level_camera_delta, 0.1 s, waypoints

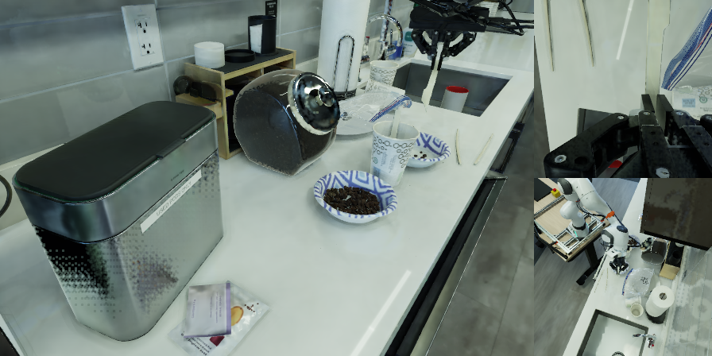R 404 211 831, 23 91 34, -87 4 48, 11. Camera 401, 0 54 84, 100 -1 0

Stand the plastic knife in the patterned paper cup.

R450437426537490486490
